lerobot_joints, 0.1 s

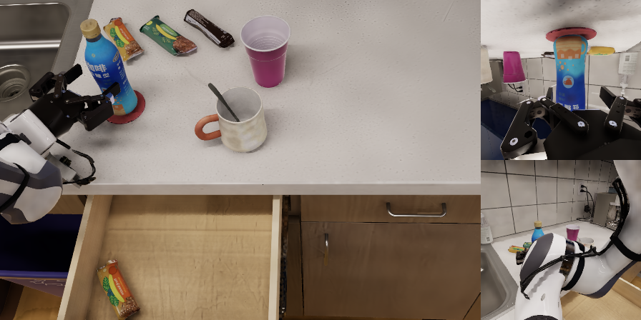R joints 38 36 -11 -114 -109 117 152, 693 144 98, 84 -52 -14, 53 85 1, 87. Camera -9 -201 841, 56 10 -82, 2 -99 -10
{"j1.pos": 38.3, "j2.pos": 36.1, "j3.pos": -11.2, "j4.pos": -114.0, "j5.pos": -109.2, "j6.pos": 116.6, "j7.pos": 151.9, "grip.pos": 100}

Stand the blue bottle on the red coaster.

{"j1.pos": 40.5, "j2.pos": 30.6, "j3.pos": -10.2, "j4.pos": -119.6, "j5.pos": -106.0, "j6.pos": 114.8, "j7.pos": 151.0, "grip.pos": 100}
